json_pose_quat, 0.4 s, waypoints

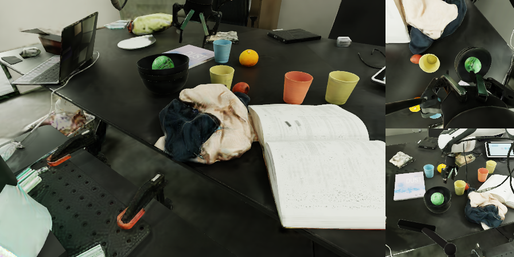R 613 174 163, -11 16 -98, -55 81 20, 68. Camera 53 -317 378, 60 54 -59, 65 -76 -2
{"arm": {"position": [0.613, 0.174, 0.163], "rotation": [0.030, 0.294, -0.951, -0.094], "gripper": 0.068}}

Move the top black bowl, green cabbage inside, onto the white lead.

{"arm": {"position": [0.612, 0.189, 0.099], "rotation": [0.029, 0.294, -0.951, -0.090], "gripper": 0.038}}
